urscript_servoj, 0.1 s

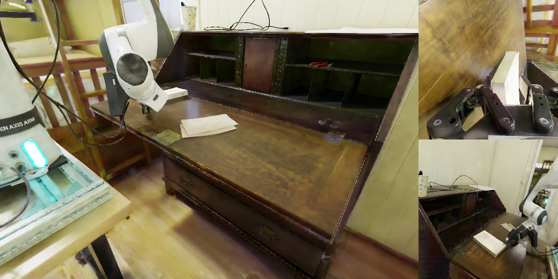R joints -13 11 -10 -159 98 119 -79, 395 29 31, 51 71 -49, 27 41 87, 48. Camera -55 -653 285, 68 54 -49, 62 -79 -2
servoj([-0.2322, 0.1886, -0.1751, -2.7686, 1.7021, 2.0746, -1.3810])
rq_move(117)

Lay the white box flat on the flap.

servoj([-0.2136, 0.1513, -0.1619, -2.7940, 1.7391, 2.1227, -1.3431])
rq_move(116)
